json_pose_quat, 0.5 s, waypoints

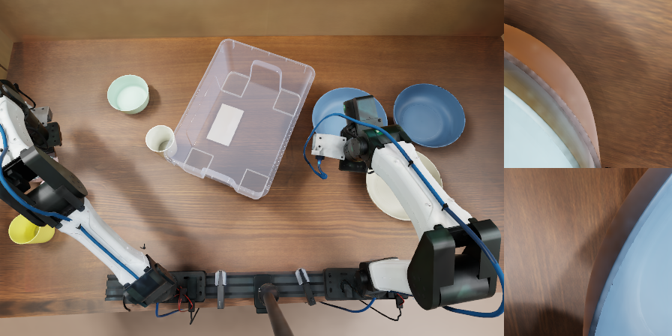R 317 -220 99, 27 -7 -96, 95 -15 28, 3. L 344 561 69, -11 14 -98, 30 -94 -17, 6. Camera 28 29 898, 30 0 -95, -2 -100 0
{"right": {"position": [0.317, -0.220, 0.099], "rotation": [0.118, 0.755, 0.639, 0.082], "gripper": 0.003}, "left": {"position": [0.344, 0.561, 0.069], "rotation": [0.078, -0.984, -0.155, 0.043], "gripper": 0.006}}

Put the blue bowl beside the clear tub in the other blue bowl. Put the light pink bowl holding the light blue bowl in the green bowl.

{"right": {"position": [0.386, -0.315, 0.142], "rotation": [0.154, 0.910, 0.380, 0.057], "gripper": 0.000}, "left": {"position": [0.446, 0.425, 0.138], "rotation": [0.095, -0.986, 0.139, -0.011], "gripper": 0.001}}
